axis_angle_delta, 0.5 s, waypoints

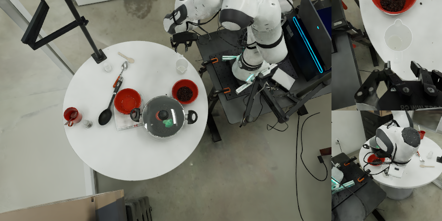R 308 -240 119, 9 33 -94, 97 -26 0, 54. Camera 626 450 1430, -8 -26 -96, -95 31 0

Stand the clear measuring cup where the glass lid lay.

position: 0.3 1.1 -4.5; rotation: -0.24 0.65 0.72 0.7; gripper: 5.4
